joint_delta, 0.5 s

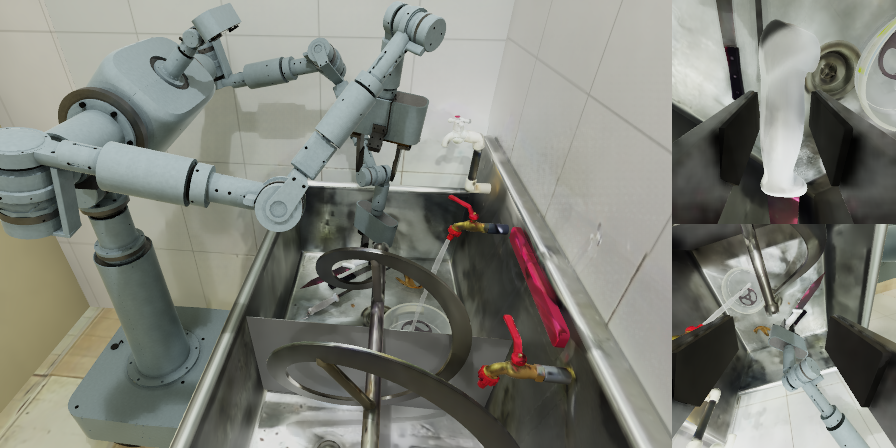R joints 32 96 66 -64 46 131 150, 531 -72 628, -6 18 -98, -96 26 11, 70. L joints -59 99 -129 71 44 51 -98, 524 154 194, -11 -2 -99, 69 -72 -6, 38. Camera 520 -863 1018, -8 82 -56, 100 10 0

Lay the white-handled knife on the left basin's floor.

R493506517496480507489499 L674566572366566423472462
